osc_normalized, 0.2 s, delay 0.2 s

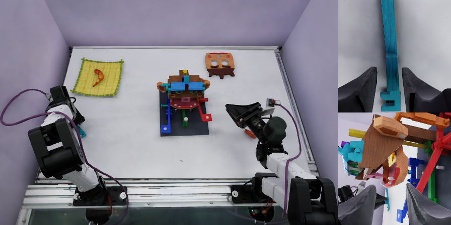R 295 -201 168, 89 45 -6, 9 -29 -95, 32. L 298 447 31, 35 31 -89, 65 -76 -1, 29. Camera -164 54 954, 49 -2 -87, -2 -100 1

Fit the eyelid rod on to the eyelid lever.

[0.000, 0.000, 0.000, 0.000, 0.000, 0.000, 0.22, -0.002, -0.002, 0.001, 0.000, 0.000, 0.000, 0.29]
